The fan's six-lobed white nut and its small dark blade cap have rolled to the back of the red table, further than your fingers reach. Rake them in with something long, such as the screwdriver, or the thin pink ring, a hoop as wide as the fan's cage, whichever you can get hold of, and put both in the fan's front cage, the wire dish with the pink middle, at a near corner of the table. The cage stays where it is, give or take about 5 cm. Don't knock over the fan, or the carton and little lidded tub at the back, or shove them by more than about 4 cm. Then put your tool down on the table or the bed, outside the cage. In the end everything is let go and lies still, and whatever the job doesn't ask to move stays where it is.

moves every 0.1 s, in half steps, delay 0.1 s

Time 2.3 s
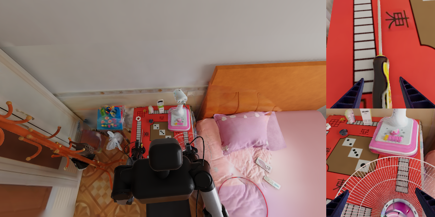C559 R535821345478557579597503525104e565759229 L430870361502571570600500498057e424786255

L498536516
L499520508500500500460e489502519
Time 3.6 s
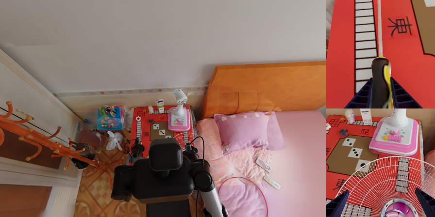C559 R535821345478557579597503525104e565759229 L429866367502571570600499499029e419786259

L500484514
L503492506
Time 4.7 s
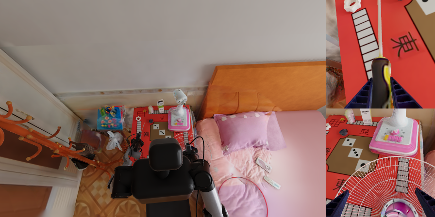C559 R535821345478557579597503525104e565759229 L425862382502570572593526472029e409784274

L486488559502532531490
L486488561502532531490
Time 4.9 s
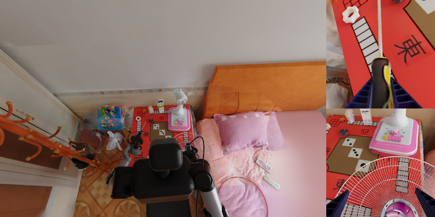C559 R535821345478557579597503525104e565759229 L424860387503570572585536462029e406782281

L486490559502532531490
L484488560504530533490
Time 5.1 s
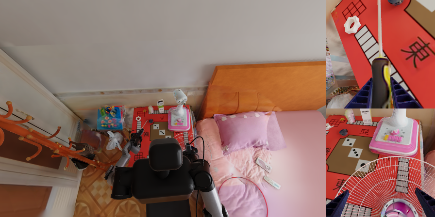C559 R535821345478557579597503525104e565759229 L423860392503570572578543454029e404781286

L484488560502530533490
L489494553502530529490
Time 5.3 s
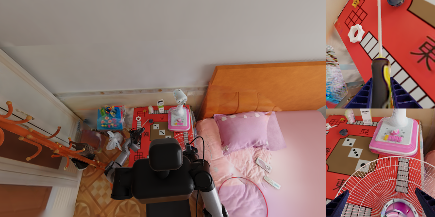C559 R535821345478557579597503525104e565759229 L421859399503570572563554445029e403777294

L487498549502528527490
L491514537500518518490
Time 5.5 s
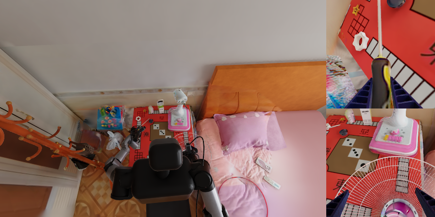C559 R535821345478557579597503525104e565759229 L421858403504569572554559440029e403776298

L493518537501508510490
L500528526
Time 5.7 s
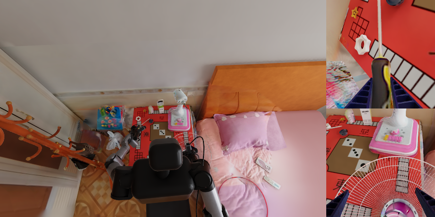C559 R535821345478557579597503525104e565759229 L420860408504569572547562437029e406774304

L501532520
L499520508
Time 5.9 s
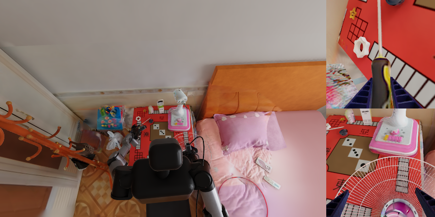C559 R535821345478557579597503525104e565759229 L420864411504569572547562437029e410774307

L498506502
hold
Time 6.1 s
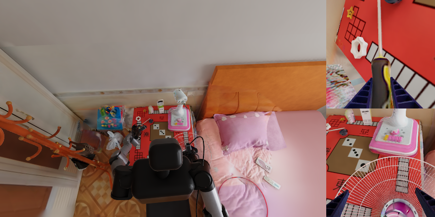C559 R535821345478557579597503525104e565759229 L420864411504570572546562437029e412774308

hold
hold
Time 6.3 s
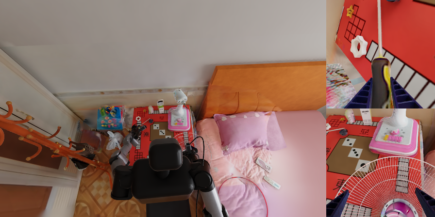C559 R535821345478557579597503525104e565759229 L420865410503570572546562437029e412774308

hold
hold
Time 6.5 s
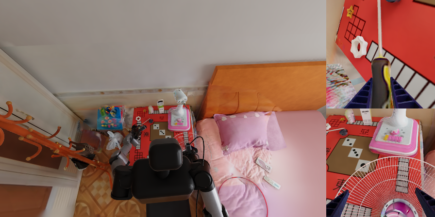C559 R535821345478557579597503525104e565759229 L420864411504570572546562437029e412774308

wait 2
L505504497
L509510493500498502490
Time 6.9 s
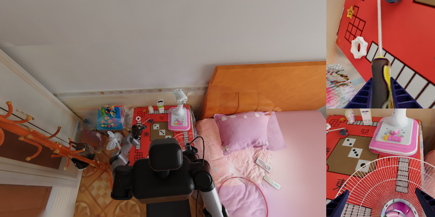C559 R535821345478557579597503525104e565759229 L420864411504569572546563437029e413774308

L510510489
L508508487498500500490
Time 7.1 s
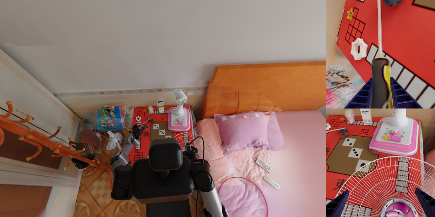C559 R535821345478557579597503525104e565759229 L422865410503569572546563438029e413775308

L509504491498506498490
L513504492498510498490
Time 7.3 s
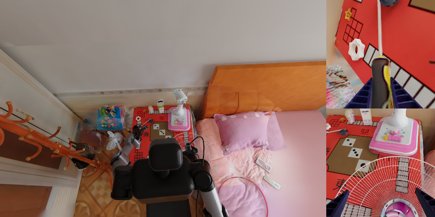C559 R535821345478557579597503525104e565759229 L423866409505570571546562436029e413775308

L517500492498516500490
L526500489496520497490
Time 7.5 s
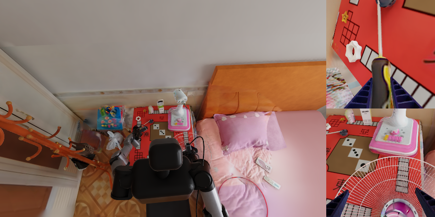C559 R535821345478557579597503525104e565759229 L424866408507570571544562434029e411774308

L526502487496520497490
L526504485498520498490
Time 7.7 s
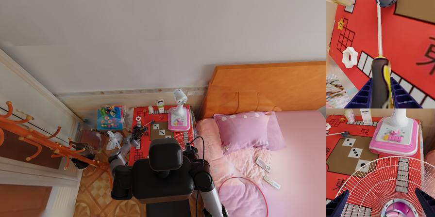C559 R535821345478557579597503525104e565759229 L427866407514571569539560430029e409772309

L526504483499520496490
L525504481499520496490
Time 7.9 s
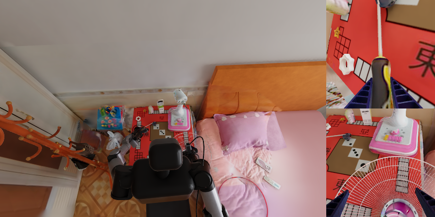C559 R535821345478557579597503525104e565759229 L430867405521571567535559427029e407770310

L523504481498520498490
L523506477497520495490
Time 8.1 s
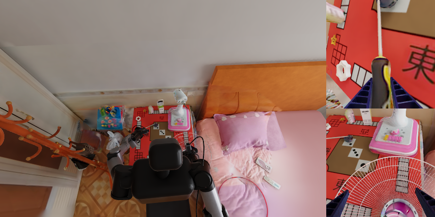C559 R535821345478557579597503525104e565759229 L433867403527571565530558424029e406768312

L521506477497518495490
L517508476496518499490
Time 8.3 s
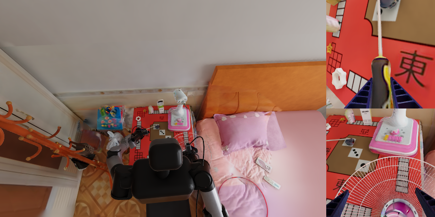C559 R535821345478557579597503525104e565759229 L436867401533571562526557422029e405766314

L518508472496518497490
L516506472496518497490
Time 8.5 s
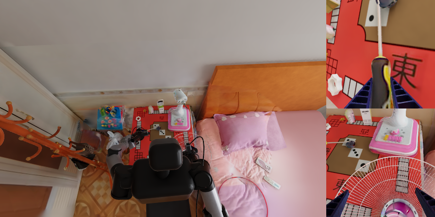C559 R535821345478557579597503525104e565759229 L439868399538571559522555420029e405765315

L512508469496516497490
L514506470496516497490
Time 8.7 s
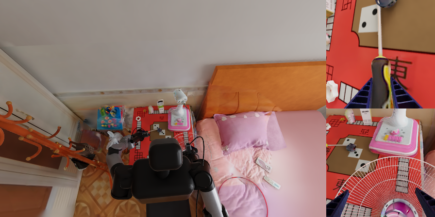C559 R535821345478557579597503525104e565759229 L440868396542571557518554418029e405764316

L513506467496514497490
L514506468496514497490
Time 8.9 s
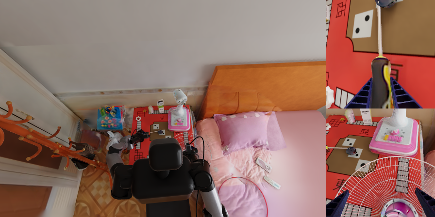C559 R535821345478557579597503525104e565759229 L442869392546571553513553416029e404763316

L517506466495514495490
L514504468497514495490
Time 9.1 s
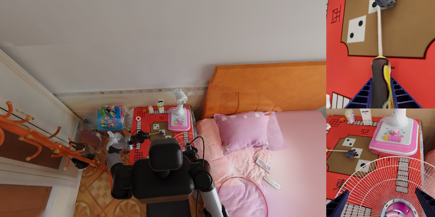C559 R535821345478557579597503525104e565759229 L445869389550571549510551415029e404763317

L505504475498510500490
L501506478498506500490
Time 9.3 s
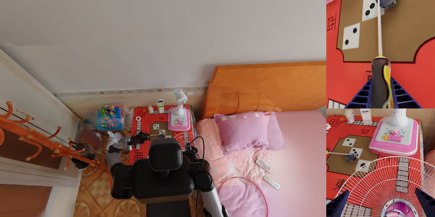C559 R535821345478557579597503525104e565759229 L446870386553571546507551414029e404763317

L502504486
L499504492
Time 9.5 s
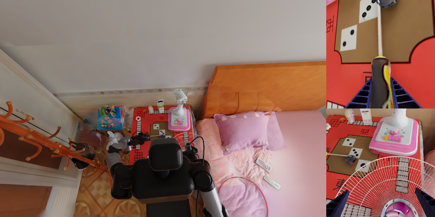C559 R535821345478557579597503525104e565759229 L446870385554571546506551414029e403762317

L497504494
L497504494
